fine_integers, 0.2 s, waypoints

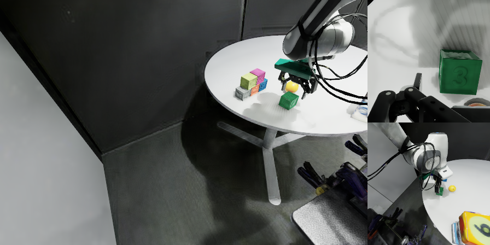R 560 -119 70, -2 0 -100, 98 19 -2, 88. Camera 134 551 614, 67 -23 -70, -43 -90 -11
55963,-11879,7006,-19924,-24103,213,8820

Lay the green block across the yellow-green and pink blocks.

56876,-12131,6492,-19921,-24270,-81,8820
